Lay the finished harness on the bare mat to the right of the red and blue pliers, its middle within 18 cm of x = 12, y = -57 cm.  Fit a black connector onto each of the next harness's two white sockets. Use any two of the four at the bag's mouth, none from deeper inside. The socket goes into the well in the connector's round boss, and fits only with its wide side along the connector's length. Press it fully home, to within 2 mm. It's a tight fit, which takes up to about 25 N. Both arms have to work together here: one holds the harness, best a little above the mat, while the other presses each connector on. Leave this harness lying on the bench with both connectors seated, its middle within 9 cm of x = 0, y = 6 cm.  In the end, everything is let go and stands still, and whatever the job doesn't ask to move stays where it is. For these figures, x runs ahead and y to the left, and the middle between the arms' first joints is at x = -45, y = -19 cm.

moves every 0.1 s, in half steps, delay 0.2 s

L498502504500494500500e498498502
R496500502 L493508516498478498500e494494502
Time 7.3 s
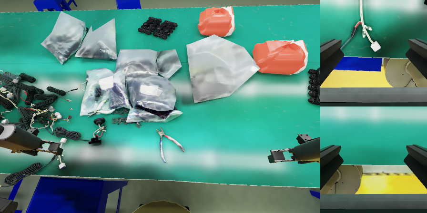C560 R595636270499600501600502496078e619600227 L385639282501600495600499499080e366603243

R496500504 L490514535494460496500e490484509
L485520549494444496500e487478513
L477524557494432494500e483474513
L467526562492424494500e481470515
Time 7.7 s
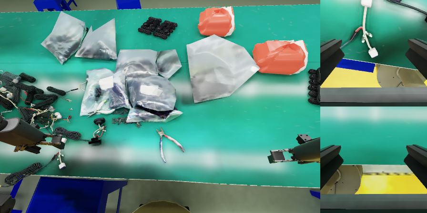C560 R595637270499600500600502496078e619600227 L384641287504600493598498520079e365600244

L461528562490420495500e481466515
L459530558490422495500e481466513
L457528550492428494500e483470511
L460524540494438494500e484476507
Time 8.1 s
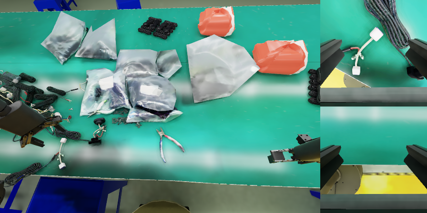C560 R595637270499600500600501496078e619600227 L378647301512599491571498571079e361594247

L467520528494454496500e488482505
L479514513496472498500e494488504
L492508504498488498500e498498500
L496504498
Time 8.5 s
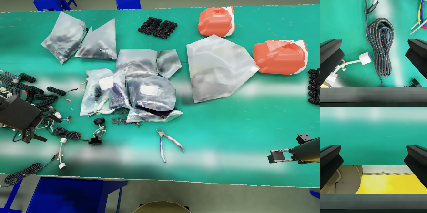C560 R595637270499600500600501496078e619600227 L371651309519598493537499593079e358589249

L496502496
L498504496
L498504496
L498504496
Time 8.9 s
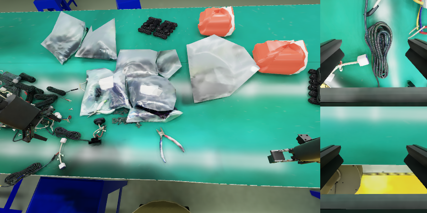C560 R595637270499600500600501496078e619600227 L370651310520598494534499594079e358588249

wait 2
L504512502500500500495
L512520505500500502495
L512520507
L506522504
L502524500
L500520498500500500495
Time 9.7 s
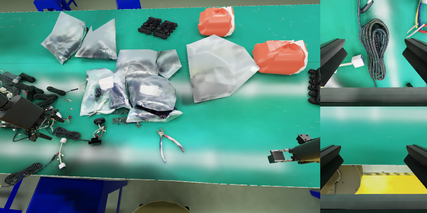C560 R595637270499600500600501496078e619600227 L372654311520598494533499594074e360589250

L500514500500500500495
L500506500500500500460
L500502500500500500460
L500500500500500500460
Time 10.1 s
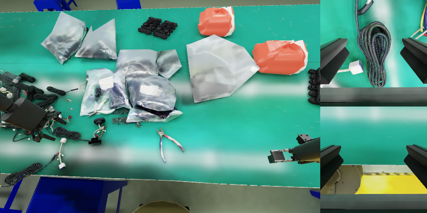C560 R595637270499600500600501496078e619600227 L372658311520598494533499594063e360590249

L500500500500500500464
L500500500500500500473
L500500500500500500472
L500500500500500500472
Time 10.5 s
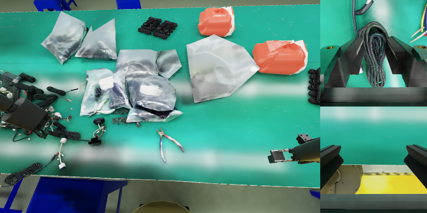C560 R595637270499600500600501496078e619600227 L372658311520598494533499594029e360590249

L502482500497500488490
L502466500493500478490
L506464494493498476490
L514458493495498476490
L517476487497500486490
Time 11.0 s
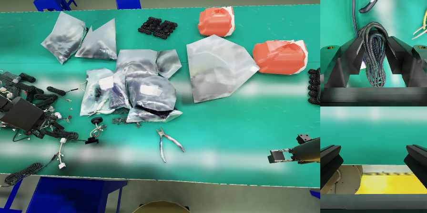C560 R595637270499600500600501496078e619600227 L372655310529595490533499594029e358586251

L519490483
L519498479
L517500477
L519498477
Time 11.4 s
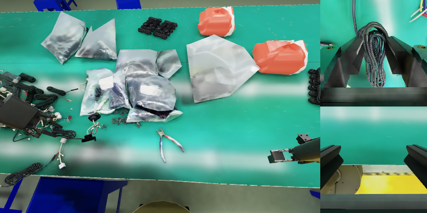C560 R595637270499600500600501496078e619600227 L376649308537592490533497594029e357585250

L517498481
L517494485500500502490
L519490487
L519488487500500504490
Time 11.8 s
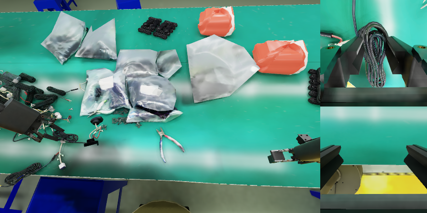C560 R595637270499600500600501496078e619600227 L379648304537593490533498594029e358591248

L519488487
L519490487500500504490
L515492489
L514492491502500502490
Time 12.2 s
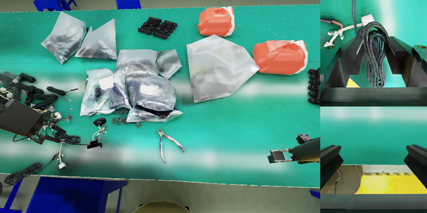C560 R595637270499600500600501496078e619600227 L384646301535593490533498594029e361594247

L512492491
L529476488503500512490
L549456487503500522490
L534474492503502512490
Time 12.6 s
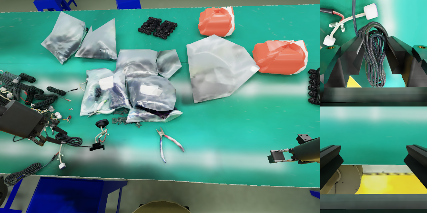C560 R595637270499600500600501496078e619600227 L387643299531595491532498595029e363596246

L508494500
hold
hold
hold
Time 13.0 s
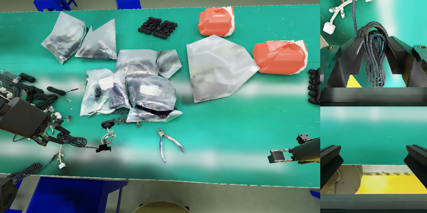C560 R595637270499600500600501496078e619600227 L393638298525597493533499594029e369596248

L510502499e504500502
L538508502498498502490e520502505
L574514504496494502490e541504510
L608516502496494502490e559504511
L634516497496494504490e575502512
L654512491498492506490e585500509
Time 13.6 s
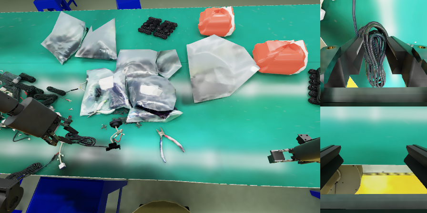C560 R595637270499600500600501496078e619600227 L404640298523597491530501596029e375597249

L663506485500490506490e591496507
L665498477502492502490e592494503
L661490471504494500490e588490499
L646486468506492500490e580488496
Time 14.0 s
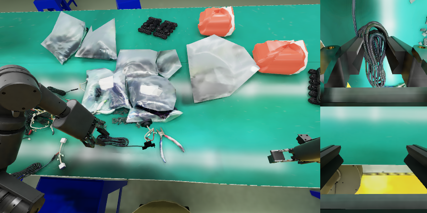C560 R595637270499600500600501496078e619600227 L438643295520598492522504598029e393597251

L624484469506494500490e568486494
L591486475504496500490e552488495
L553490485e530492496
L520494493e512498497
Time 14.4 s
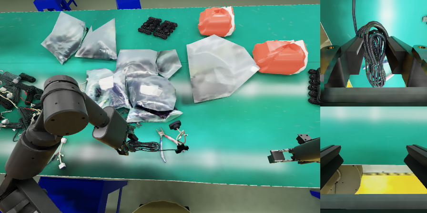C560 R595637270499600500600501496078e619600227 L467640288520598496516501599029e408595250

hold
hold
hold
hold
